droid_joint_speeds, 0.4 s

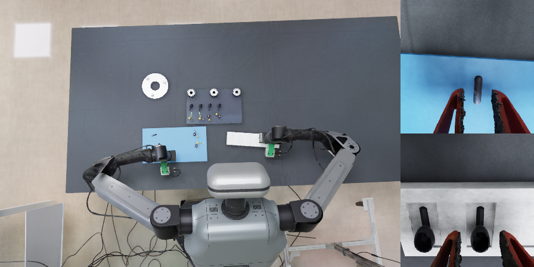R joints 13 132 -51 -30 -86 -90, 319 -232 34, 1 0 -100, 11 99 0, 28. L joints -7 121 -42 35 84 97, 255 281 22, 0 0 -100, -3 100 0, 20. Camera 170 116 1482, 13 -1 -99, -4 -100 0

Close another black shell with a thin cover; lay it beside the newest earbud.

[-0.01, 0.00, -0.01, -0.01, 0.01, -0.01, 0.67, 0.02, 0.01, -0.02, 0.02, -0.01, 0.01, 0.75]
